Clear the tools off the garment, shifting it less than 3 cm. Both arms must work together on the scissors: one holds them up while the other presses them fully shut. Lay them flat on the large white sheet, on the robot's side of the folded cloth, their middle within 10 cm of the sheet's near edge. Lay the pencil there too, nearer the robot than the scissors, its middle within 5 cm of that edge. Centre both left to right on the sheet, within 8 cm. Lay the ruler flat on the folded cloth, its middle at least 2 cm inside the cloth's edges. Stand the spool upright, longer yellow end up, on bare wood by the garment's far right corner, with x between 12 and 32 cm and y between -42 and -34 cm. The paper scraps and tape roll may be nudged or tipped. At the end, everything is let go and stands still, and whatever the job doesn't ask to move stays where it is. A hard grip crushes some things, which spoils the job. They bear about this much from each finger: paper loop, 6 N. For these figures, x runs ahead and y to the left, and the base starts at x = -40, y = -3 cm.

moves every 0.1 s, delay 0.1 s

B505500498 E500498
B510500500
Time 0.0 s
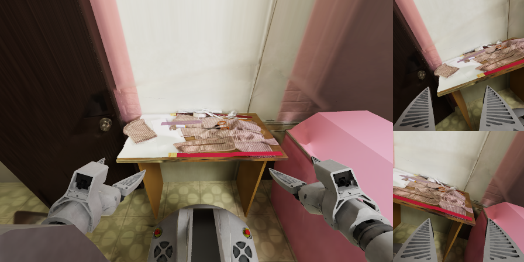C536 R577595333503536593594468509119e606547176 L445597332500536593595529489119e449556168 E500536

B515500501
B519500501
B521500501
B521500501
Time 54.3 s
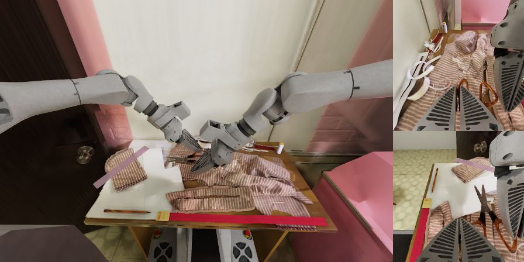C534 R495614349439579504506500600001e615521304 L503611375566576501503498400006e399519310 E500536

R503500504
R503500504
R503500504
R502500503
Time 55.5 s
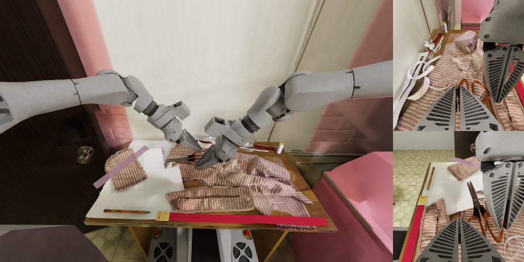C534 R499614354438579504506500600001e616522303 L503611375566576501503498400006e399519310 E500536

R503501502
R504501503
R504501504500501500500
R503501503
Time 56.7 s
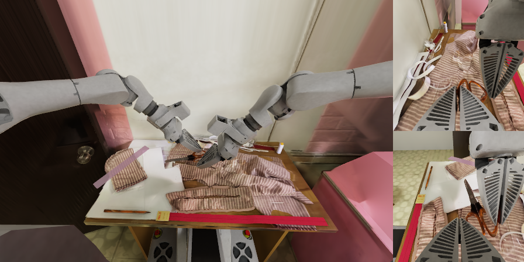C534 R501614356438579504507500600001e617522303 L503611375565576501503498400006e399519310 E500536

R500500498
R499500496
R498500495
R499501494
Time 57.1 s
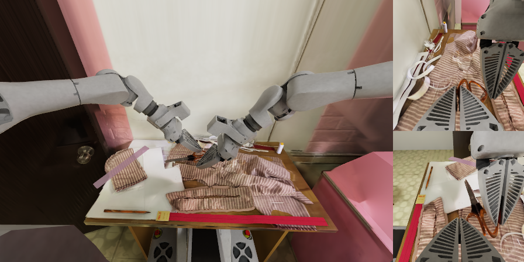C534 R500614355438579505507500600001e617522303 L503611375565576501503498400006e399519310 E500536

R499501494
R499500495
R499500497
hold
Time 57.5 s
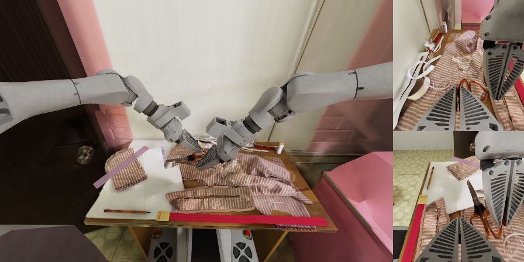C534 R500614354438579505507500600001e617522302 L503611375565576501503498400006e399519310 E500536

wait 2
R513498497 L487501493499500500494
R526495495 L474503486497500500494
R526493498 L471505487497499500494
R524490499500500501512 L470505487497498500494
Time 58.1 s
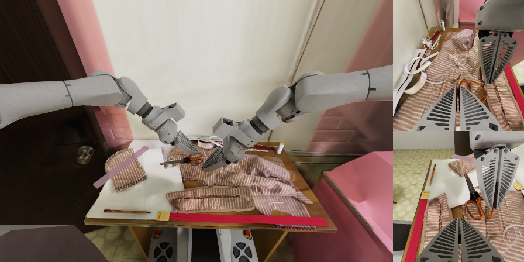C534 R506614352439579504507501600001e620522298 L498612371566575499503496400006e396518307 E500536

R526490498500500501511 L468505484497499500494
R524491499500500501506 L471504486497499500494
R524490499500500501523 L471504486497499500494
R527489498501500500523 L468505484497499500494
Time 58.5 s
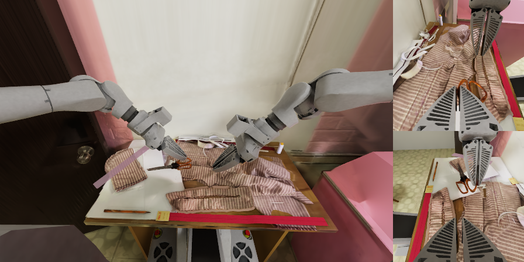C534 R517611351439579503507502600016e625521290 L487613365566575496504491401006e390518300 E500536

R525490499501500500512 L470505487e488503481
R525490499500500501523e509507478 L469506487498499500494
R528489499500500501522e509508476 L468508482496499500494
R526493498500500501512 L469507486497498501494
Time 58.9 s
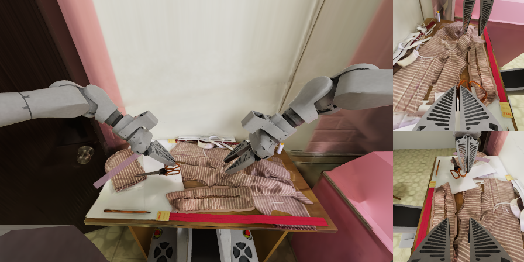C534 R527607349439579503507501600048e629523282 L476614359567574493505487401006e386518293 E500536

R513495500 L469506487498498501494
R503497502 L467506484497499500494
R500498501 L470506486497499500494
R500498501 L469508487497499501494
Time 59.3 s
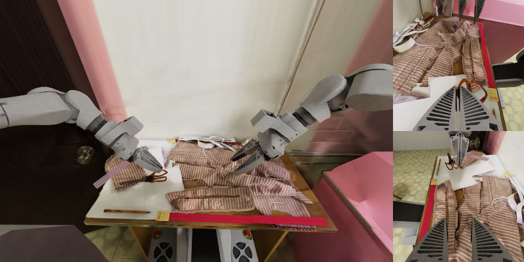C534 R532606349438579503507502600054e630524277 L464616353567573491506482402006e383517287 E500536

L467509485496499501494
L470509487497498500494
L478518492
L484528493
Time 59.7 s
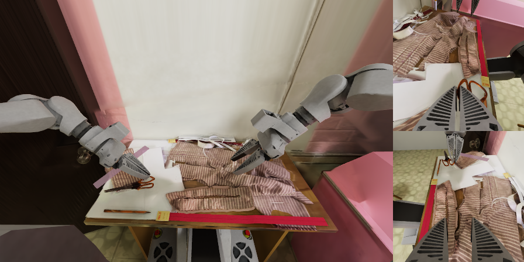C534 R532606349438579503507501600054e630524277 L454620348568573489508478403006e381518283 E500536

Re500493501 L490527496
Re500492501 L496522499
R499495505 L498515501
L498512500
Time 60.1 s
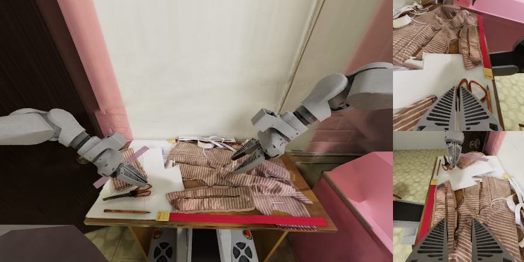C534 R532605349438579504506500600054e630522277 L451628346568573489508478403006e382520284 E500536

R500503498 L498508501
R500502499 L498506501
L498504501500501501515
L498503500500501501515
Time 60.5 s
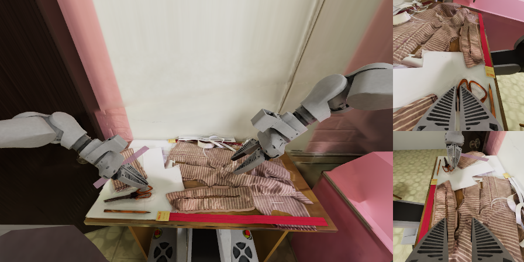C534 R532606349438579503507501600054e630522277 L451631346568573489508478403007e382522285 E500536

L498501500500500501513
L498501500
L498502501
L498501501
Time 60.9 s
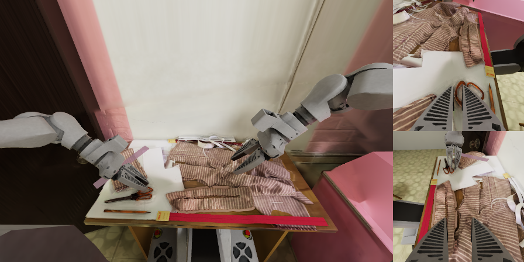C534 R532606349438578503507501600054e630522277 L451631346568573489508478403019e382522285 E500536

L498501501
L499500501
hold
Re500493501 L500494501
Re500492501 L500488500
R499494505 L500476500500500500506
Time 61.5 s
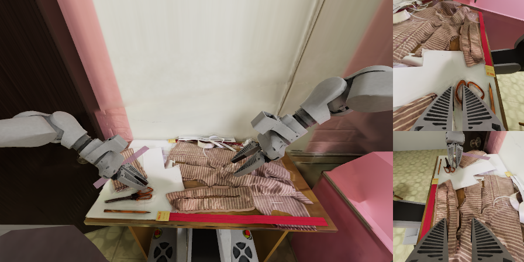C534 R532606348438578503507502600054e630521277 L450630346567573489508478403019e382521285 E500536

L500468501500500500506
R501502498 L501469502
R501502498 L501477501
L501481501500500499530
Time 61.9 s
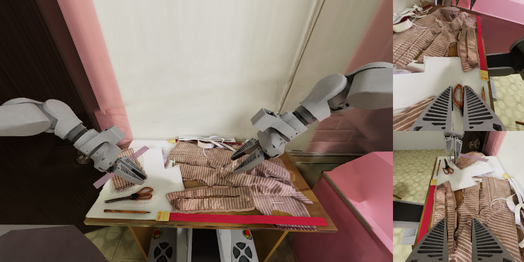C534 R532605349438578503507501600054e630520277 L450621346566574489508477403024e381517282 E500536

Re500491501 L502483501500500499530
Re500490501 L502484501501500499516
R500495506 L502486500
L502488500
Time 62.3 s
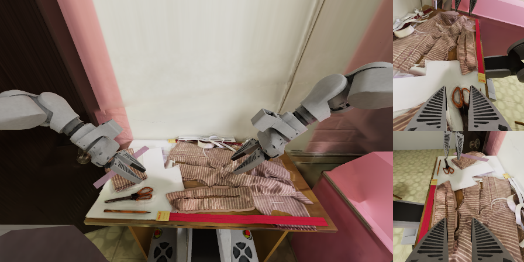C534 R532605349438578503507501600054e630518278 L450615346567574489508478403053e380515280 E500536

R500502498 L502490500
L502491500
L502491500
Re499490502 L502491500
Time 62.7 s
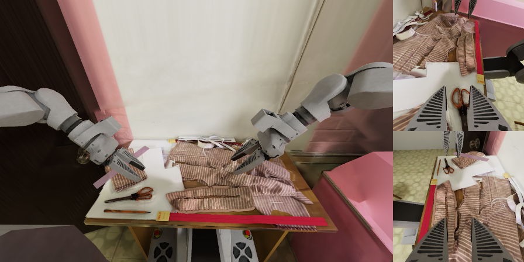C534 R532605349438579503507501600054e630517278 L450612346567574489508478403053e380514279 E500536

Re499488502 L502492500
R500495505 L502494500
L502495500
R501502499 L502496500e501495502
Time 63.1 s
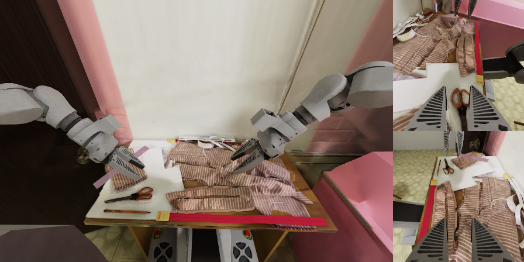C534 R532605349438578504507501600054e630515278 L450611346567574489508478403053e380514279 E500536

R501502499 L502496500e501495503
L501492507
hold
L500504496
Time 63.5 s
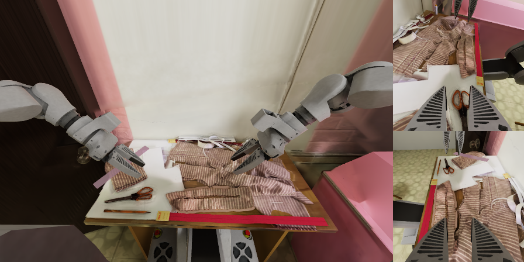C534 R532605349438579503507501600054e630515278 L450609347567574490508479403053e380512279 E500536

L500502498
hold
hold
hold
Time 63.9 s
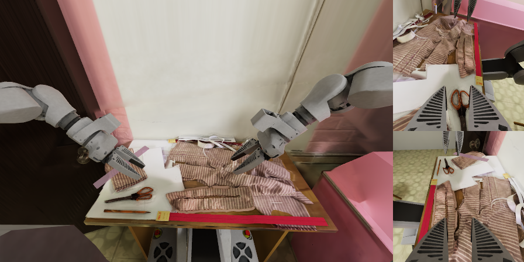C534 R532605349438578503507501600054e630515279 L450610346567573489508478403053e380512279 E500536

hold
hold
hold
hold
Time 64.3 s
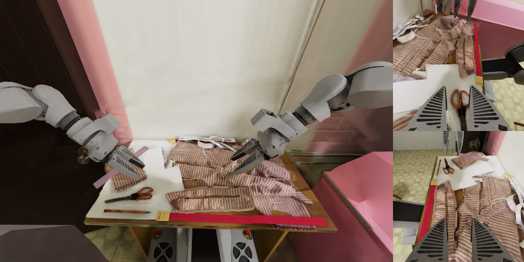C534 R532605349438578503507501600054e630515279 L450610346567573489508478403053e380512279 E500536

hold
hold
hold
hold
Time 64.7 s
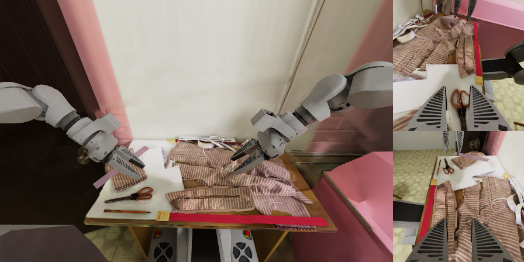C534 R532605349438578503507501600054e630515279 L450610346567573489508478403053e380512279 E500536

hold
hold
hold
hold
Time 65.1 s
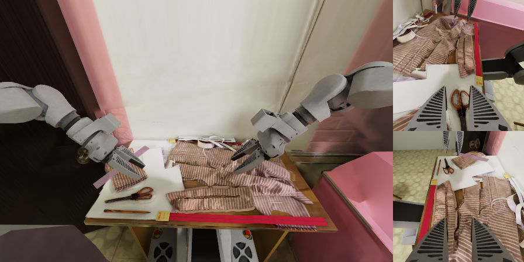C534 R532605349438578503507501600054e630515279 L450610346567573489508478403053e380512279 E500536

done
